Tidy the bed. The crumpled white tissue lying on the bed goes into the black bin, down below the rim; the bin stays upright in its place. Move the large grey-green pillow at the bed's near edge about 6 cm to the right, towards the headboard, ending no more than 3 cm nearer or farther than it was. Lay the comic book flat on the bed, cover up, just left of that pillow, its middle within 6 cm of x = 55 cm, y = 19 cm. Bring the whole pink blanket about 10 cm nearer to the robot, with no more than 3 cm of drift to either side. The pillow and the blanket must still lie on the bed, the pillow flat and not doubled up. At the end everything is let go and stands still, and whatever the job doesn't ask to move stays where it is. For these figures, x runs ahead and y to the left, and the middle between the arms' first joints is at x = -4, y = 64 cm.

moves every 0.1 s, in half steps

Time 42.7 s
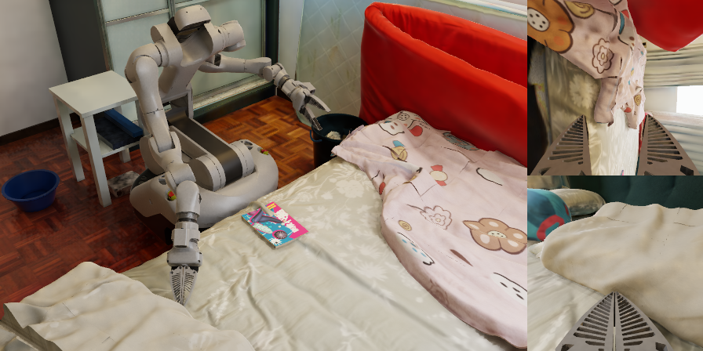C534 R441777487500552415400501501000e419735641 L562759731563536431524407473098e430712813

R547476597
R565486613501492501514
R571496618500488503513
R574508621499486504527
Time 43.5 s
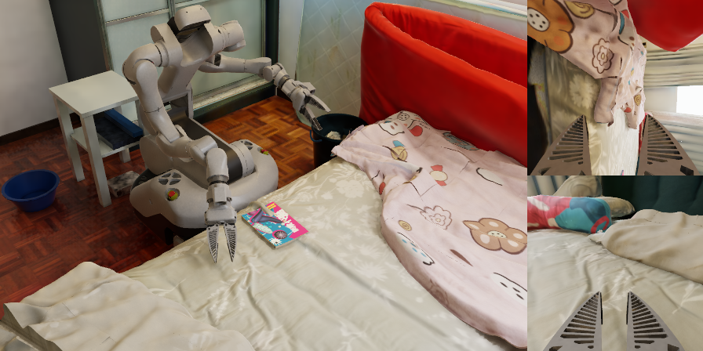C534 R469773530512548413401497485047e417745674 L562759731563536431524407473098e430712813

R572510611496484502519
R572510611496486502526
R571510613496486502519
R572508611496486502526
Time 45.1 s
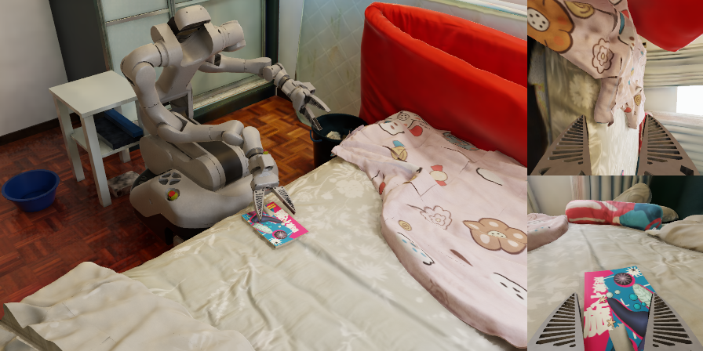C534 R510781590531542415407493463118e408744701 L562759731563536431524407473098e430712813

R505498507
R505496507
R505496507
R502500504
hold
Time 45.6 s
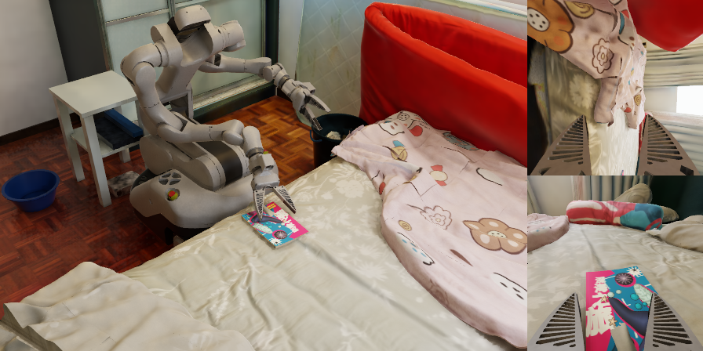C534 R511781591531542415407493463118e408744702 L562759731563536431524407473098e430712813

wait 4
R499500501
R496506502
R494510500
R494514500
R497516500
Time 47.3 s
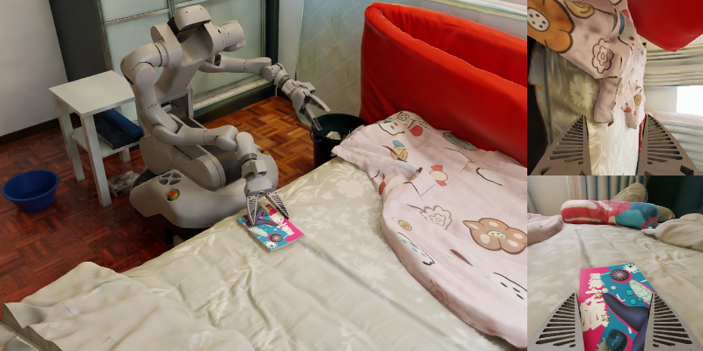C534 R503784585530541414407493464118e403746700 L562759731563536431524407473098e430712813

R447514457
R447514460503504503500
R444516460e484506497
R447514460503504503500
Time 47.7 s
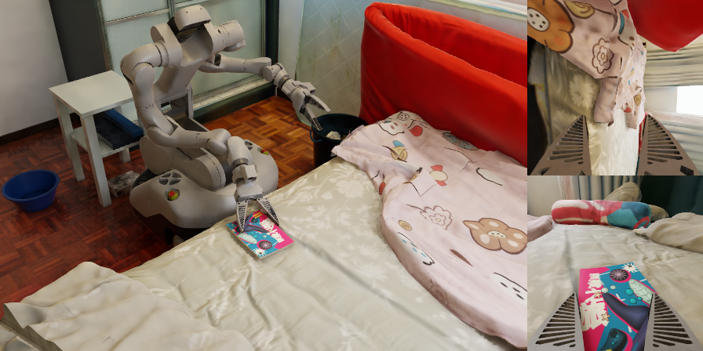C534 R494784576528541413406494467119e400747699 L562759731563536431524407473098e430712813

R444512460
R444512460502504504500
R446514459
R448514459501504501500
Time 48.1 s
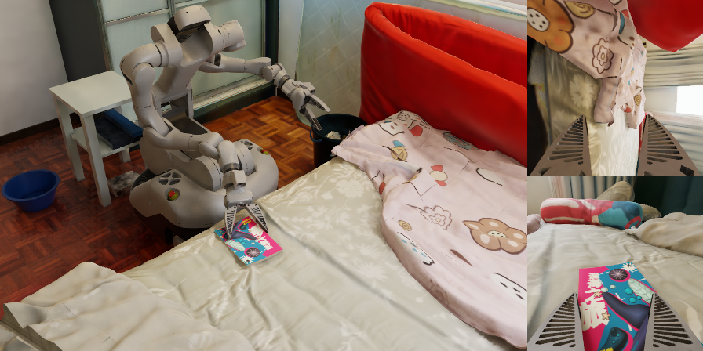C534 R484784567526541412405493469119e397749697 L562759731563536431524407473098e430712813

R447514460
R446510462503504503500
R444510460
R447510460503504503500
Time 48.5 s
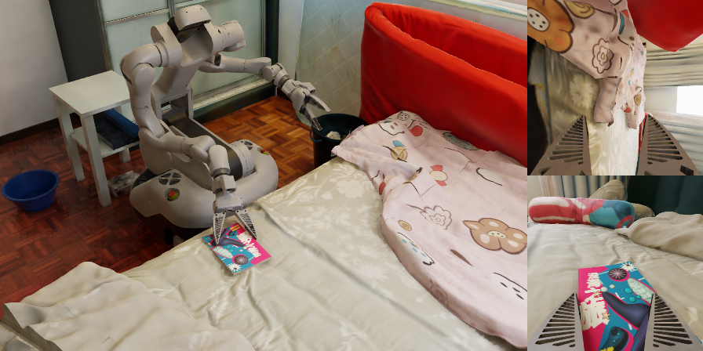C534 R474784559523541412404493471119e394750694 L562759731563536431524407473098e430712813

R447508460
R447506460501504501500
R447508460
R448510459501504501500
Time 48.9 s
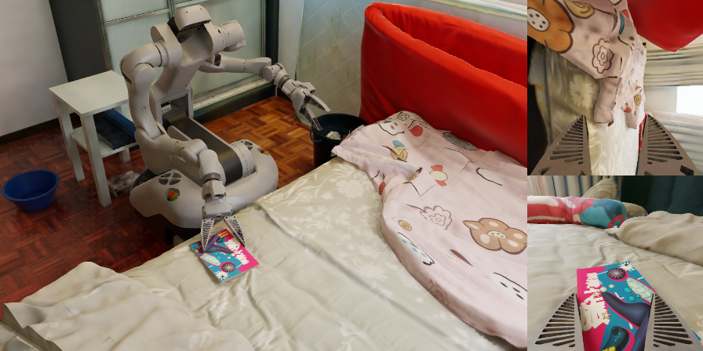C534 R465784551521541411404493474120e391751690 L562759731563536431524407473098e430712813

R448510459
R448508459501504501500
R446508459
R450510460501504501500
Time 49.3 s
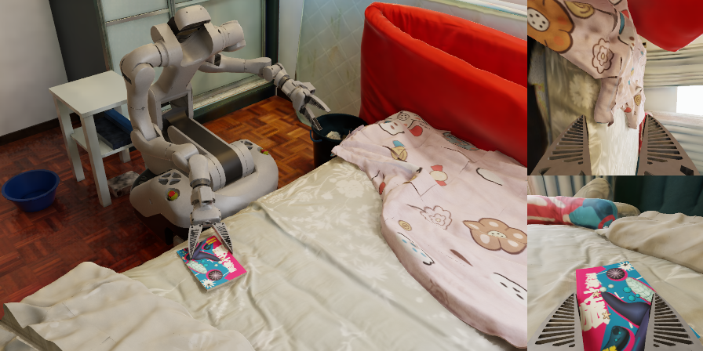C534 R455784542519541411403493476120e389752687 L562759731563536431524407473098e430712813

R454510464
R466510475503504503500
R471510479
R471510479
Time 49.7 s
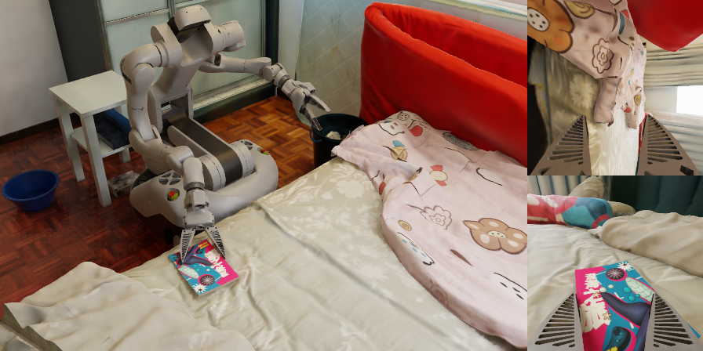C534 R451784538518541410403493477120e388752684 L562759731563536431524407473098e430712813

R471512482
R462518474503504503500e496502486
R474514481
R483512490
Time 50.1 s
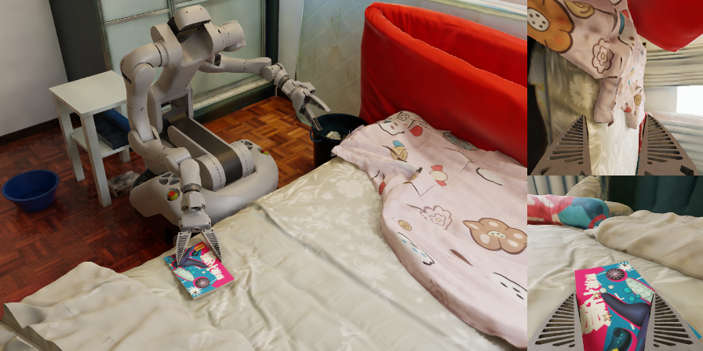C534 R447784535517541410403493478120e388752683 L562759731563536431524407473098e430712813

R480512490
R480510490
R480510490
R478510491
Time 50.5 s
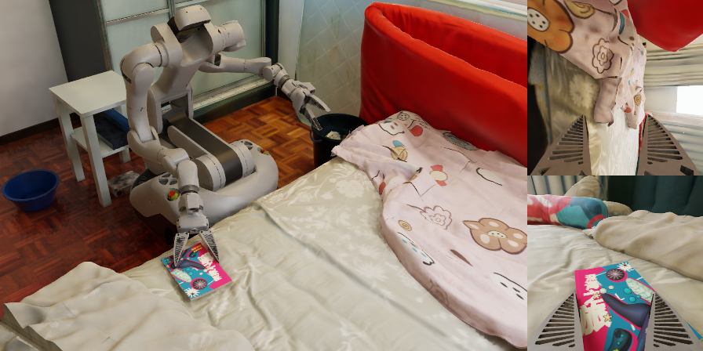C534 R445784533517541410403493478120e387752682 L562759731563536431524407473098e430712813

R483508492
R487508496
R489508498
R489508498
R489508498
R500500500500500500500
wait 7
R499482504
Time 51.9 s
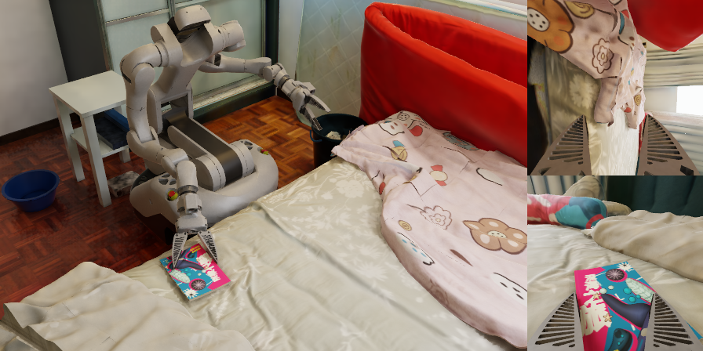C534 R445783533517541410403492478120e387752682 L562759731563536431524407473098e430712813

R500464508
R498450523
R495444536
R488448554
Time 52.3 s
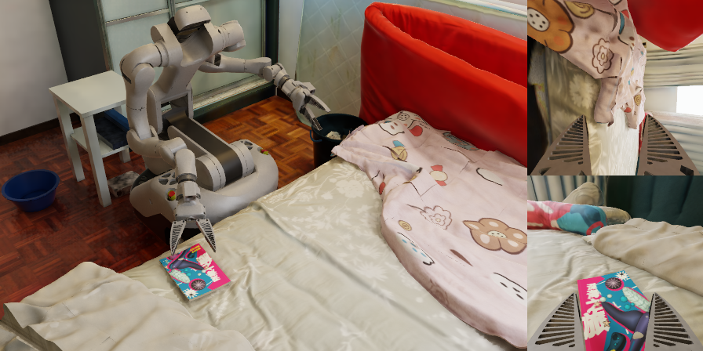C534 R443773538516540410403492479120e386752684 L562759731563536431524407473098e430712813

R484454569
R482460573
R482462570
R488472554
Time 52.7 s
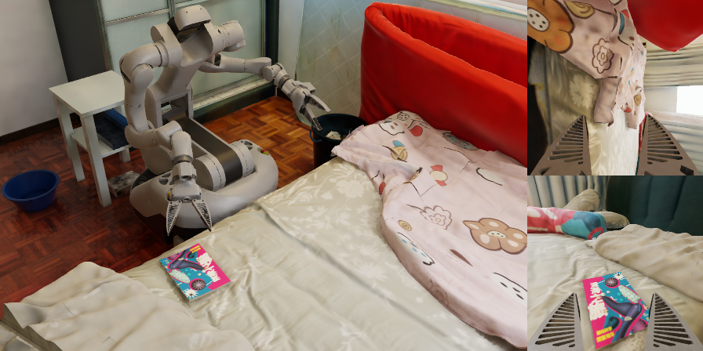C534 R439763550516540410403492479120e382751693 L562759731563536431524407473098e430712813

R491482540
R497494521
R502502510
R503504506
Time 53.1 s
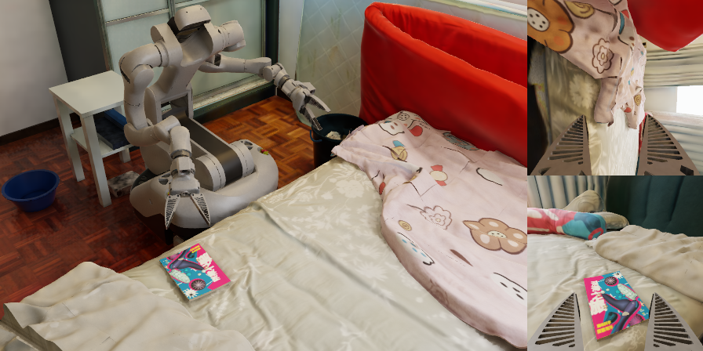C534 R438761554516540410403492479120e381750696 L562759731563536431524407473098e430712813

R503502506
R504502504
R504502504
hold
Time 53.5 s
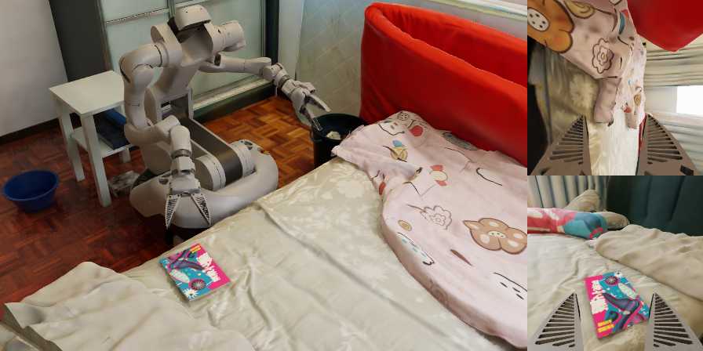C534 R438762554517541410403492478120e381750696 L562759731563536431524407473098e430712813

hold
hold
hold
hold
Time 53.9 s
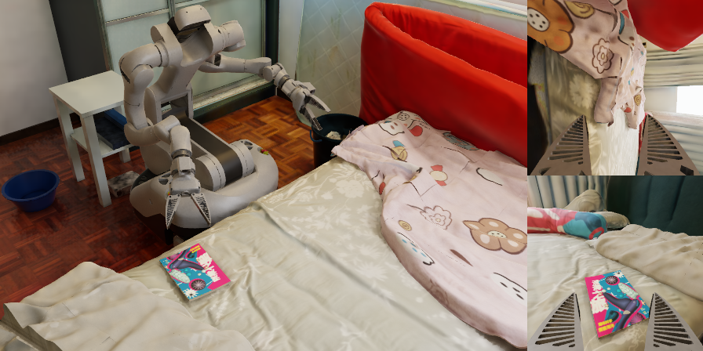C534 R438762554517541410403493478120e381750696 L562759731563536431524407473098e430712813

hold
hold
hold
hold
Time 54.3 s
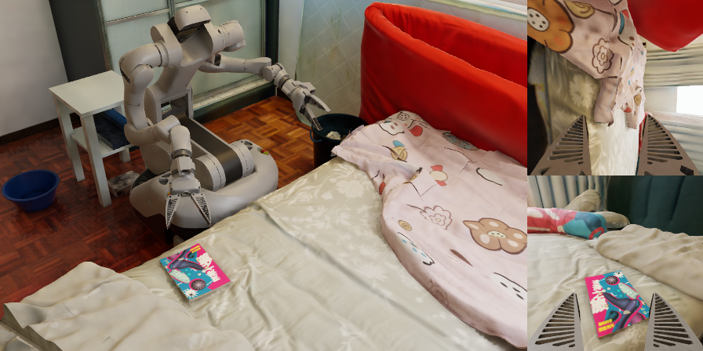C534 R438762554517541410403493478120e381750696 L562759731563536431524407473098e430712813

hold
hold
hold
hold
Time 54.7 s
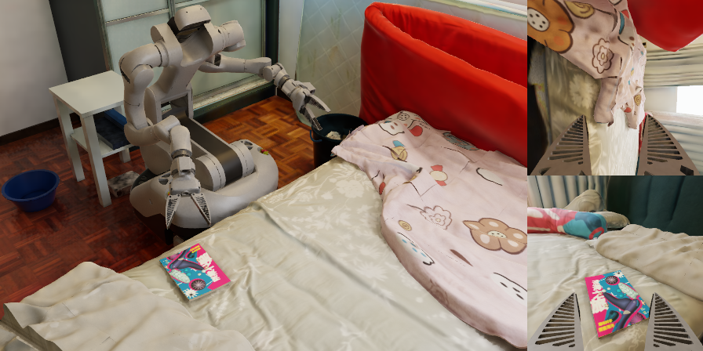C534 R438762554517541410403493478120e381750696 L562759731563536431524407473098e430712813

done
